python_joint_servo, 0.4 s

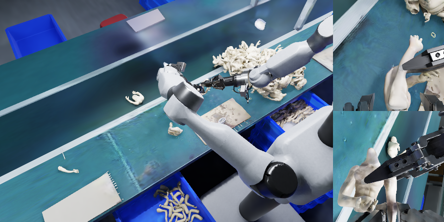R joints -127 -58 57 105 17 -11 28, 593 -13 144, 66 64 -40, 22 34 91, 12. L joints 132 70 -65 -66 -110 22 50, 579 10 112, -4 -66 -75, -83 -40 39, 59. Camera -40 591 1137, 49 -29 -82, -53 -85 -2
right.servo_j([-2.215, -1.015, 1.003, 1.833, 0.302, -0.185, 0.485])
right.gripper.move(0.012)
left.servo_j([2.300, 1.223, -1.141, -1.149, -1.913, 0.377, 0.873])
left.gripper.move(0.059)

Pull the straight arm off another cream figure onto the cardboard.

right.gripper.move(0.000)
left.servo_j([2.312, 1.231, -1.145, -1.145, -1.918, 0.371, 0.864])
left.gripper.move(0.018)
